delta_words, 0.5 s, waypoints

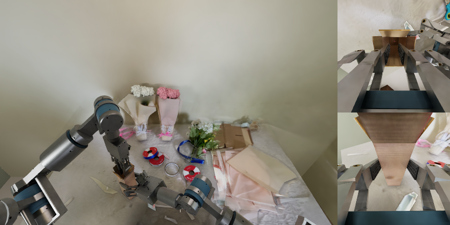R -188 675 393, -69 50 52, 60 0 80, 54. L -194 627 393, -1 100 0, 80 1 -60, 22. Base. Camera 806, 0 61 80, 100 0 0

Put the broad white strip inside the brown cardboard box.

R down 1 near 1 tipaway 0 close 3 L left 49 up 61 near 2 tipright 1 close 1 B500500498
